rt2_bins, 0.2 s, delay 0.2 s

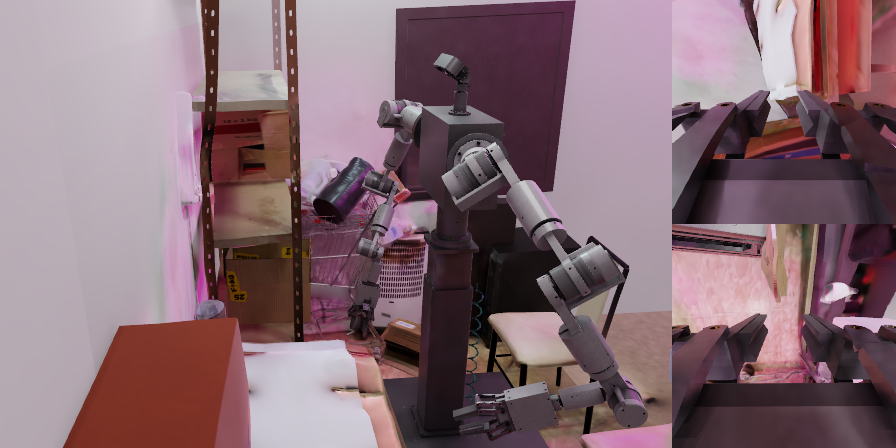R 187 -422 -215, 25 -1 -97, 97 0 25, 39. L 106 690 164, 89 -25 -38, -36 10 -93, 31. Camera 514 1774 1060, -10 -93 -34, -99 11 0

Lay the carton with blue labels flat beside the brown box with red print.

0 129 133 125 128 128 128 118 128 128 128 128 128 128 146
